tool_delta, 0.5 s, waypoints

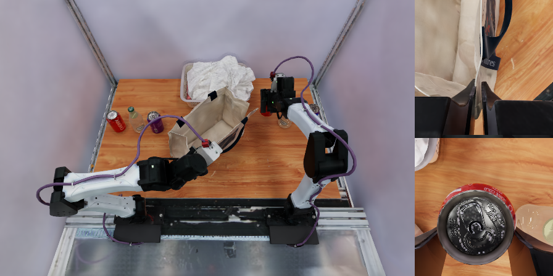R 271 828 642, -7 70 71, 100 0 10, 64. L -40 737 342, 45 54 71, 66 34 -67, 6. Camera 970, -1 87 50, 100 2 0

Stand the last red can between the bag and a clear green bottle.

R480510517495500503460 L500499500500500500494
